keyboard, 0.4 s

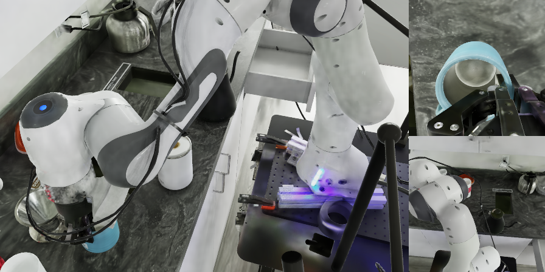R -237 704 420, -2 100 0, -19 0 -98, 9. Camera 830, 0 70 71, 100 0 0

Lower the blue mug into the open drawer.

> d32 r46 w48 e6 x9
